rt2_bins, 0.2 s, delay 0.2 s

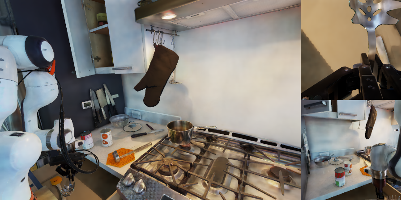R 243 236 -27, -10 -5 -99, -84 55 6, 10. Camera 0 -563 563, 76 61 -25, 61 -79 -8

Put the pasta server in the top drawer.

0 129 127 107 131 128 128 255
